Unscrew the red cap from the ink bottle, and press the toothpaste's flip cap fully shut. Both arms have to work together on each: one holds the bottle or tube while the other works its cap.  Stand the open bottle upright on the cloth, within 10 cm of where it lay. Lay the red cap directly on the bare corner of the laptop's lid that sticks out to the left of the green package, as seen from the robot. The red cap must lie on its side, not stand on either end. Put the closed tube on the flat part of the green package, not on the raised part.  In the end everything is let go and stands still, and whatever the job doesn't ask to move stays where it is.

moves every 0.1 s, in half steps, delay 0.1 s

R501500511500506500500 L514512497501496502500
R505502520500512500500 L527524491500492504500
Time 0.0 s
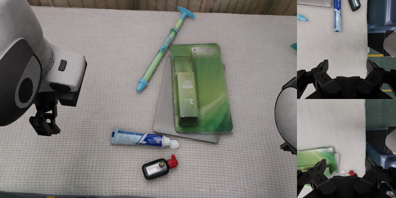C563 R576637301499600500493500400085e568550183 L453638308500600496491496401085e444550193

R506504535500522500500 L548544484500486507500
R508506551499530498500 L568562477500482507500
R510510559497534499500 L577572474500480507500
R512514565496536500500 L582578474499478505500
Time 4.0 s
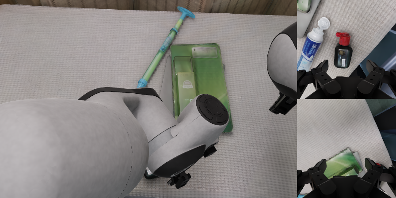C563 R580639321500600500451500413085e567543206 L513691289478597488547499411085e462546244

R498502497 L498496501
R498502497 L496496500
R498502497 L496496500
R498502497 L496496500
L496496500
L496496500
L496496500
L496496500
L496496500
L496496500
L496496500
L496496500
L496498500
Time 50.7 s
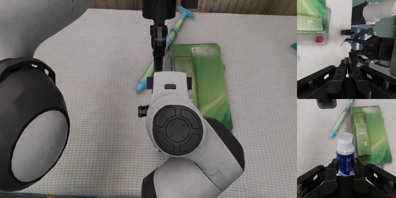C563 R514658321500588547600499500027e556545205 L507634338502578438503438422001e456558274

R534534559454496501490 L410456480538490506499
R536538567450496501490 L412462474536490507499
R523534556458496503490 L431478475529494506499
R526536561458496503490 L443488477525496507540
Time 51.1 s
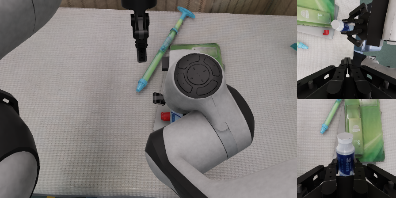C563 R524660329501596527600498501027e560543217 L496625338505587452509451413001e453550261

R534540563458496503490 L454496480520496507540
R537538562460496502490 L462502485517498506540
R547540570462498501490 L462502490516498507540
R553544576462498501490 L462498490516498507540
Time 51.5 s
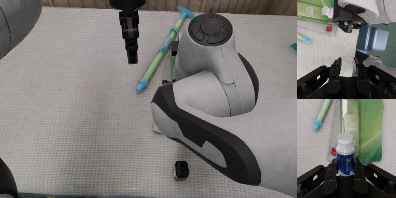C563 R528663334501599513600499503027e563544229 L493623337505590456511456411035e452547254

R557546580462498501490 L460496491517498506539
R561550583463498500490 L457492490517498506526
R568554586466498501490 L456490488518498508513
R570556587468496497490 L458488487518498508500
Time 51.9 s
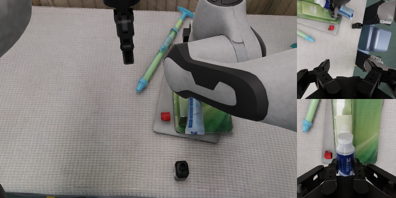C563 R537669344499600495600501503027e566548246 L490620337506592461514460409080e452546250

R574560585470496496490 L458488487518500508500
R574562582472496495490 L459490489518500508500
R573562580472496495490 L457492490517500509500
R569574573476496495490 L459494489517500509500
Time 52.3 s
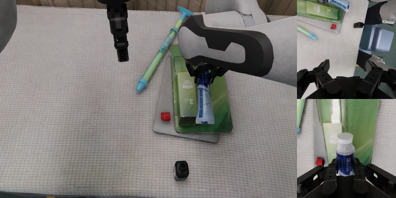C563 R545675353499598483600502503027e570555261 L487617337506594465515465408080e451544246

R566582566481496495490 L460496491517500509500
R559586559485496495490 L460498491515500510500
R546566540488496495490 L465502490512500509500
R540560530490496494490 L467506491510502510500
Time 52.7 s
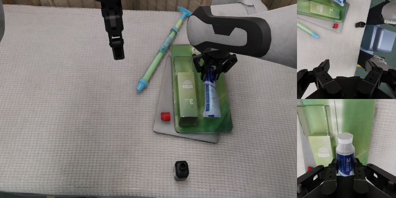C563 R551684360498597477600502503027e572562272 L485615337507595468516467407080e451544243

R536550523493496495490 L473510493509502508500
R537546520494496494490 L473512493509502508500
R535538517494496494490 L473514493509502508500
R532538516496496493490 L473514493509502508500
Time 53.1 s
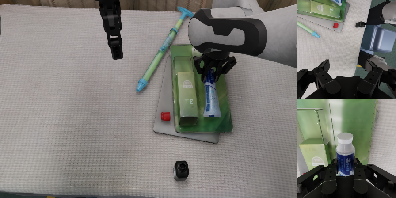C563 R552690362498597475600503503027e573567277 L485614337507595469517468407080e451544242

R530538515497496495490 L476512491508502509500
R529538514497496495490 L484508488504502507500
R527538515497496495490 L492506491
R527538515499496494490 L500504496
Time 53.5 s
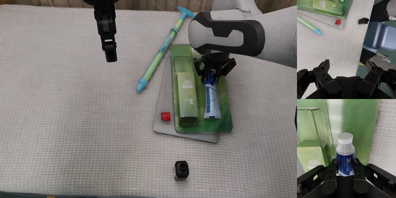C563 R553693362498597474600502503027e574568278 L482615336503596472517472405080e451543239

R528538516500496496490 L501502502
R526538517500496496490 L503502505
R527532515500496496490 L501500506
R527528515499496494490 L501500506
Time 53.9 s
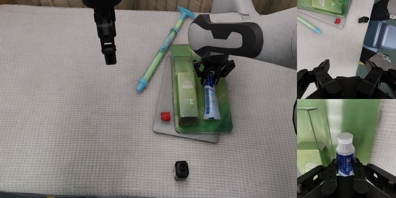C563 R553696362498597474600503503027e574570280 L481616335502596473517473405080e451543237

R527522515499496494490 L501500506
R525520516499498494490 L503500505
R525520516500498496490 L503500505
R526520513499498494490 L503500505
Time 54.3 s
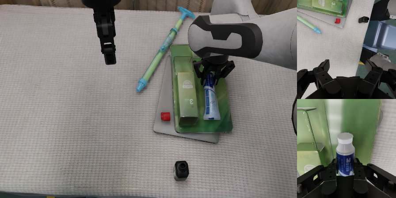C563 R553697362499597474600502504027e574570280 L481616335502596473517473405080e451543237

R522518510 L503500505
R516514507 L503500505
R511510503 L503500505
R506510499 L503500505
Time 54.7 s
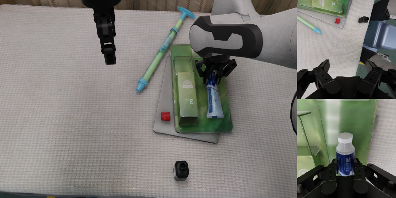C563 R556698365501597474600500505028e575572281 L481616335502596473517473405080e451543238

R502510496 L503498505
R501508495 L504498502
R501508495
R501508495
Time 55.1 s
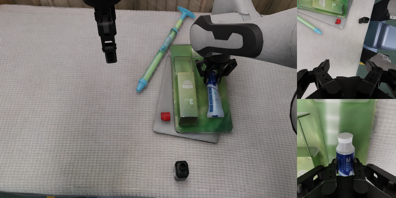C563 R556698365501597474600500505027e575572282 L482616336503596472517472405080e451543239

R501508495 L500498496
R501508495 L500498496
R501508495 L500498496
R501508495 L500498496
R501508495 L500500496
R501508495
R501508495
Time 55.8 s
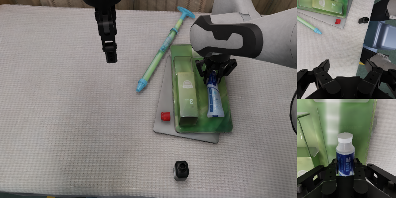C563 R556698365501597474600500505027e575572282 L482616336503596472517472405080e451543239

R501508495
R501508495500500500531
R501508495500500500531
R501508495500502500531
R500506496498502501522
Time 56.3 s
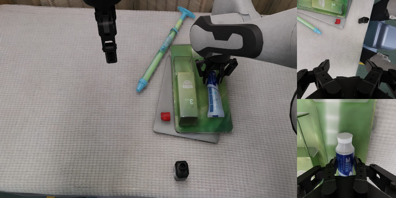C563 R557699364502596474600500505048e575572282 L482616336503596472517472405080e451543239

R496500498500502500510
R493496500
R491492501
R494492501
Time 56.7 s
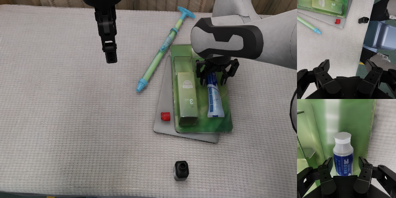C563 R556700364501596473600500505058e575573282 L482616336503596472517472405080e451543239

R498494501
R502494499
R503496498
R503496498
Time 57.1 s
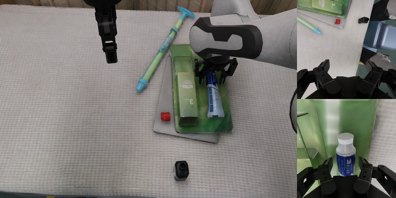C563 R556699365501596474600500504058e575572282 L482616336503596472517472405080e451543239

R502476496
R502456496
R499424494
R498400488
R489376472
R479360459
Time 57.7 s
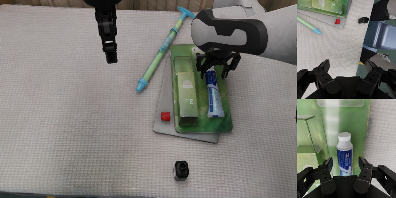C563 R556688366503597476600499505058e575568277 L482616336503596472517472405080e451543239

R466354445
R457352433494502506500
R454366427494502506500
R457380428495502507500
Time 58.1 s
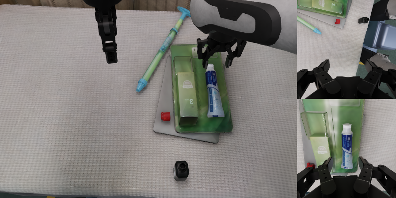C563 R553669363504597476600497506058e573560270 L482616336503596472517472405080e451543239

R465412439495504507500
R473440449493504508500
R482472460493504508500
R484492468492504509500
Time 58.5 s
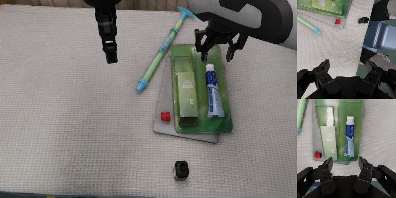C563 R550654358505597477600496506058e571554261 L482616336503596472517472405080e451543239

R487502473492504509500
R485504474492504509500
R484502477493504508500
R483500478493502508500
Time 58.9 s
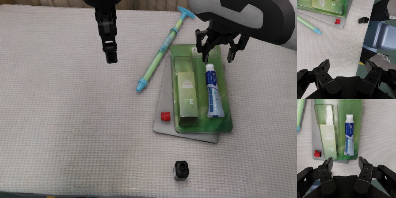C563 R550654356505597476600496506058e571554260 L482616336503596472517472405080e451543239

R485498481495502507500
R490496487497500506500
R496494493
R500494496
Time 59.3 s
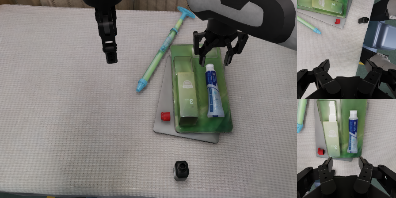C563 R548655354501596474600500504058e571553260 L482616336503596472517472406080e451543239

R503496498
hold
hold
hold
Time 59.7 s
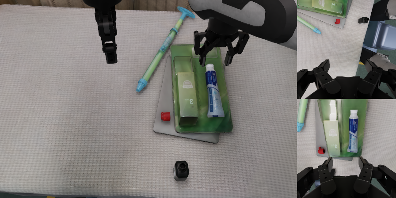C563 R548654354501596474600500505058e571553259 L482616336502596472517472405080e451543239

hold
hold
hold
hold
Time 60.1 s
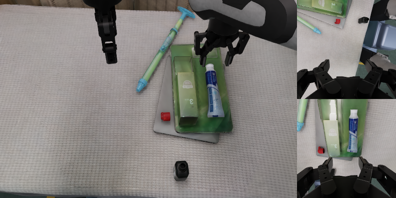C563 R548654354501596474600500505058e571553259 L482616336502596472517472405080e451543239

hold
hold
hold
hold
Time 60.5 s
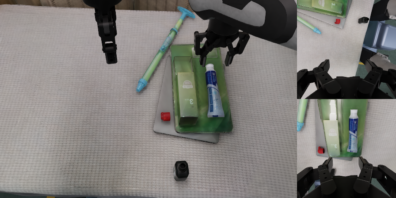C563 R548654354501596474600500505058e571553259 L482616336502596472517472405080e451543239

hold
hold
hold
hold
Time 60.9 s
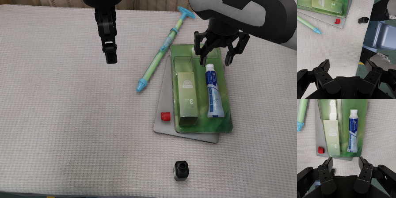C563 R548654354501596474600500505058e571553259 L482616336502596472517472405080e451543239

done
